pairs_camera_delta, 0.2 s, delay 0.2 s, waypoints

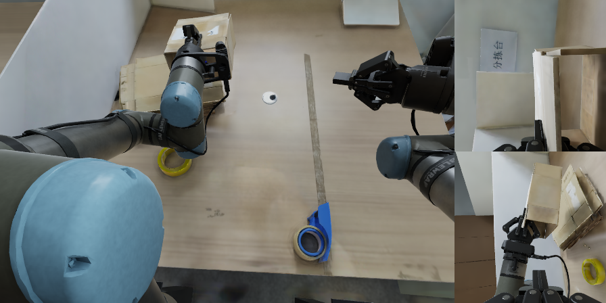R 225 -146 516, -83 -26 48, 29 53 79, 0. L -79 -304 698, 5 -72 69, 14 69 71, 4. Camera 788, -5 -44 -89

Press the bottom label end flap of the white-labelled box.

R: position x=+0 y=-1 z=+0 rotation rx=-0.4 ry=+0.0 rz=-0.7 | L: position x=+27 y=+9 z=-20 rotation rx=-17.1 ry=+17.4 rz=+11.3 grip=-4
